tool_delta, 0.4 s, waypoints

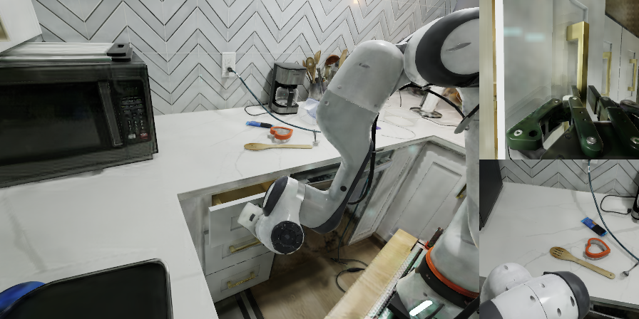R 103 623 579, -6 67 74, 30 72 -63, 19. Camera 477, 3 54 84, 100 -6 0

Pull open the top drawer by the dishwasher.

R515557441498501499501
